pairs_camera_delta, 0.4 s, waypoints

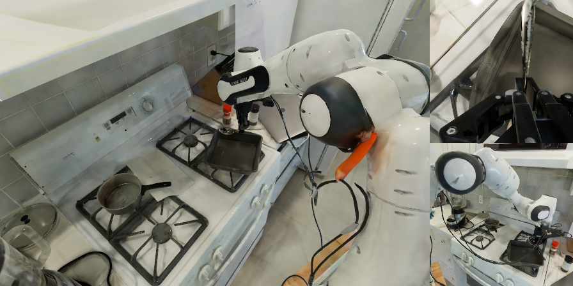R 113 -58 989, 2 71 71, 16 70 -70, 6. Camera 786, -1 -71 -71

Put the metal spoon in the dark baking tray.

position x=-31 y=+51 z=-37 rotation rx=-0.2 ry=-15.0 rz=-14.4 grip=-6
